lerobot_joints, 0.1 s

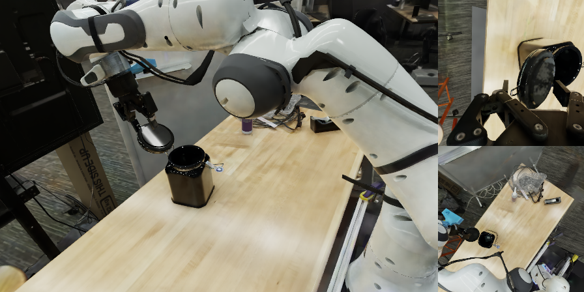R joints 12 48 -21 -50 11 77 -101, 670 14 217, -33 -4 -94, -94 -10 34, 68. Camera 112 421 599, 48 -66 -58, -83 -55 -6
{"j1.pos": 12.3, "j2.pos": 47.9, "j3.pos": -20.6, "j4.pos": -49.6, "j5.pos": 11.4, "j6.pos": 76.5, "j7.pos": -100.7, "grip.pos": 80}

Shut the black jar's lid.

{"j1.pos": 12.1, "j2.pos": 48.8, "j3.pos": -20.4, "j4.pos": -48.5, "j5.pos": 11.2, "j6.pos": 76.0, "j7.pos": -99.9, "grip.pos": 80}
